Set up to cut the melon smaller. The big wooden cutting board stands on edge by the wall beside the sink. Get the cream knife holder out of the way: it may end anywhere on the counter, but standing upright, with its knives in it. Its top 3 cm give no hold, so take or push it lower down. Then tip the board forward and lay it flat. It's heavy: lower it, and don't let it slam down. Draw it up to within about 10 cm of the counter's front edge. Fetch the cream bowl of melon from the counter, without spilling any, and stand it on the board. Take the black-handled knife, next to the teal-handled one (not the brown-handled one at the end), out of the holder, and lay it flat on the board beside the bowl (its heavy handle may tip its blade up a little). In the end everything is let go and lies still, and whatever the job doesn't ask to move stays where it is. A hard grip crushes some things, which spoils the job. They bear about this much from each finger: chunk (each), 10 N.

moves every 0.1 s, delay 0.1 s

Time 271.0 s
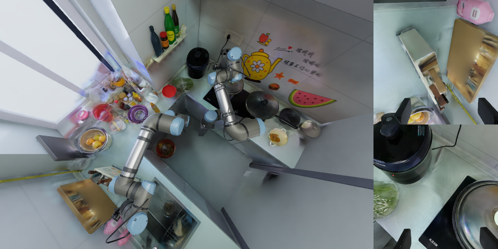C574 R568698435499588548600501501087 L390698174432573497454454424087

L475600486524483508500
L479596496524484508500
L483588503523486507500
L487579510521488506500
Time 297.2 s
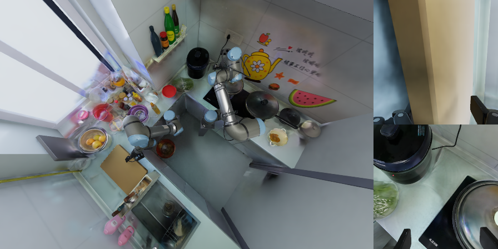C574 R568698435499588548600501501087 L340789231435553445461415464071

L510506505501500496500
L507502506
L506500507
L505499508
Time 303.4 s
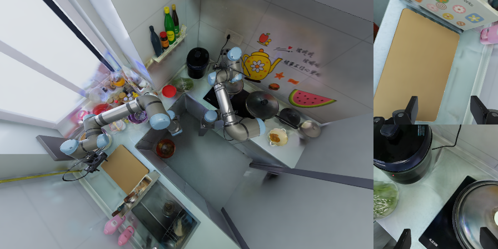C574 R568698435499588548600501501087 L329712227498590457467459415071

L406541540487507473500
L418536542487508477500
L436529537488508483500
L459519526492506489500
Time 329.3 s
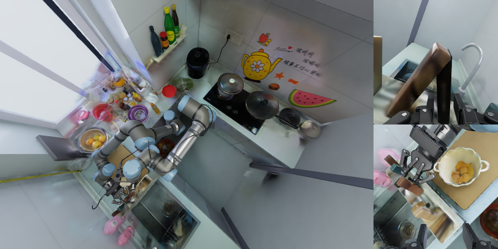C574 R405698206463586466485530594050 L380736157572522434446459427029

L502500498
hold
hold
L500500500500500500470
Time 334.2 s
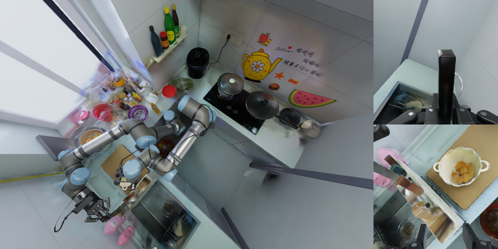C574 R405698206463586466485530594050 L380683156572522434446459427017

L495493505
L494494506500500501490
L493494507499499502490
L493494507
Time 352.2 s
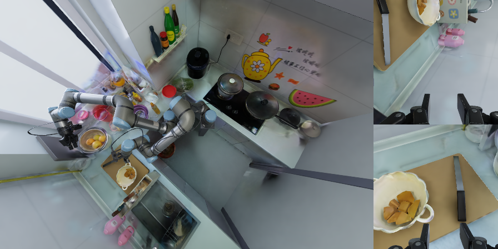C574 R358735239447579470450500587043 L269708258518548414525413457039

R547454505502498496500
R522480502
R505496501
hold
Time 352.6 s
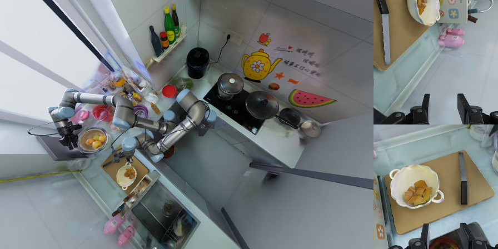C574 R374719241451582470448500586043 L269708258518548414525413457039

hold
hold
hold
hold
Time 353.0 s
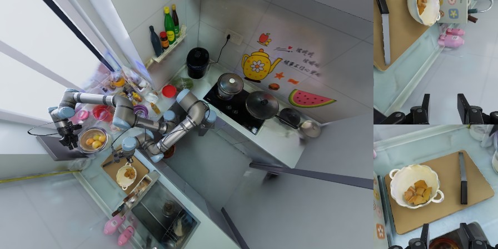C574 R374719241451582470448500586043 L269708258518548414525413457039

hold
hold
hold
hold
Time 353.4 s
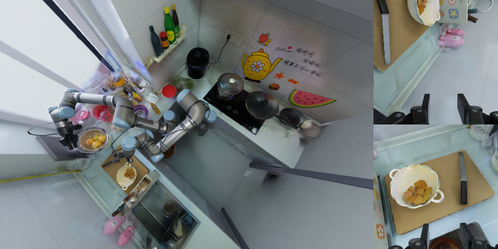C574 R374719241451582470448500585043 L269708258518548414525413457039

hold
hold
hold
hold
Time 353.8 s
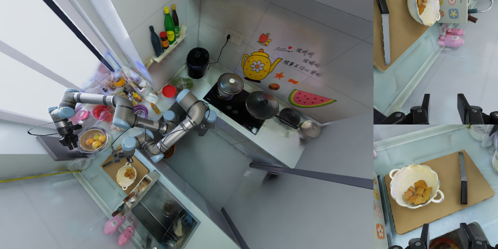C574 R374719241451582470448500585043 L269708258518548414525413457039

done
